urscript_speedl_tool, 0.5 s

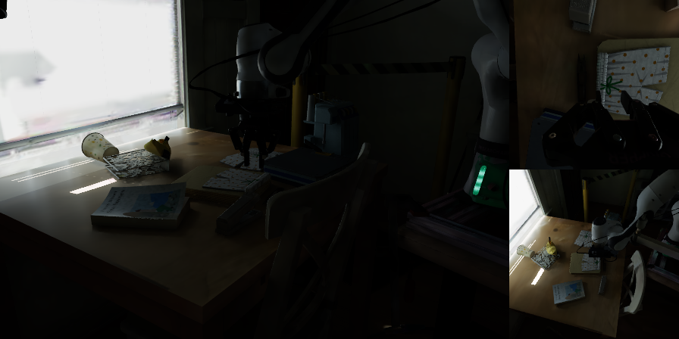R -1 359 1099, 0 100 -1, -92 0 39, 38. Camera 449, 0 33 95, 100 0 0

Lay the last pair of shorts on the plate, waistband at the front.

speedl(in_tool([0.001, -0.001, 0.000, 0.00, 0.00, 0.00]), a=5)
rq_move(144)
